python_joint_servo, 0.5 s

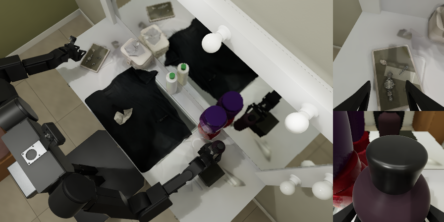R joints -27 34 8 -64 -33 7 23, 607 -439 150, 93 -2 -37, -1 -100 1, 63. L joints -3 -68 -18 95 73 25 -23, 408 532 132, 72 19 -67, 25 -97 -1, 51. Camera 301 -384 1367, 19 22 -96, 75 -66 0
right.servo_j([-0.466, 0.590, 0.141, -1.125, -0.580, 0.126, 0.399])
right.gripper.move(0.063)
left.servo_j([-0.055, -1.189, -0.309, 1.655, 1.279, 0.434, -0.400])
left.gripper.move(0.051)

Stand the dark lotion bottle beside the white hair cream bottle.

right.servo_j([-0.497, 0.593, 0.143, -1.116, -0.589, 0.140, 0.426])
right.gripper.move(0.022)
left.gripper.move(0.052)
